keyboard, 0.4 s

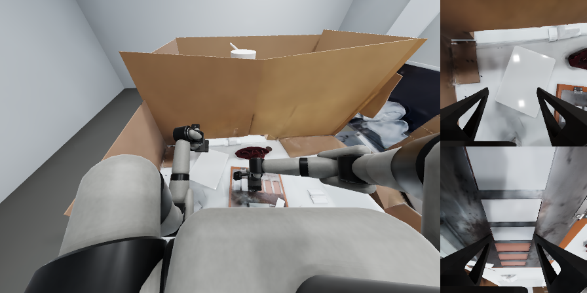R 188 665 331, 14 99 0, 11 -1 99, 79. L -131 514 474, -1 87 48, 100 1 0, 89. Base. Camera 693, -1 72 69, 100 1 0

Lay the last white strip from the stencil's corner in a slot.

R> a6 r1 s1 z11
